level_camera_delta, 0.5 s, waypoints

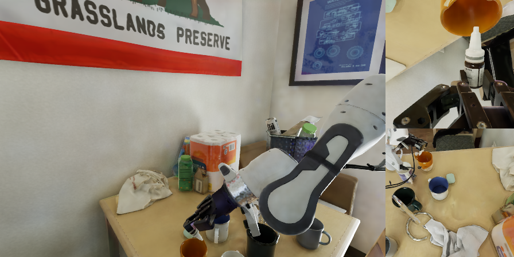R -1 396 489, -73 67 9, -14 -2 -99, 24. Camera 573, 0 21 98, 100 -2 0

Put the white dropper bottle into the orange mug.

R501536499499491499476
